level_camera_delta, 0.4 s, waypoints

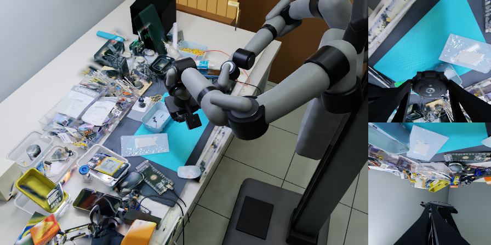R 29 899 863, -79 53 -30, 42 14 -89, 3. L -4 897 826, -5 98 17, -91 2 -40, 49. Camera 1068, 1 75 66, 100 -1 0

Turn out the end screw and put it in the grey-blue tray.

R463527540492540467497 L503545486501467502457
